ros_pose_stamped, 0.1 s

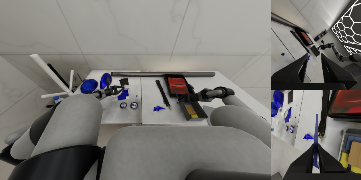R 435 -300 144, 40 50 -77, 18 -87 -47, 11. L 490 159 227, 34 -94 7, -62 -16 77, 39. Base. Camera 64 60 648, 69 0 -72, 0 -100 0
right_pose: {position: {x: 0.4354, y: -0.3001, z: 0.1442}, orientation: {x: -0.940, y: -0.036, z: -0.222, w: 0.256}}
right_gripper: {position: 0.0114}
left_pose: {position: {x: 0.4899, y: 0.1594, z: 0.2274}, orientation: {x: 0.672, y: -0.116, z: 0.361, w: 0.636}}
left_gripper: {position: 0.0385}
base: {forward: 0.0000, left: 0.0000, turn_left: 0.000}

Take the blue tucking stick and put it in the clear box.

right_pose: {position: {x: 0.4318, y: -0.3175, z: 0.1417}, orientation: {x: -0.951, y: -0.029, z: -0.212, w: 0.221}}
right_gripper: {position: 0.0004}
left_pose: {position: {x: 0.4899, y: 0.1592, z: 0.2275}, orientation: {x: 0.672, y: -0.117, z: 0.361, w: 0.636}}
left_gripper: {position: 0.0402}
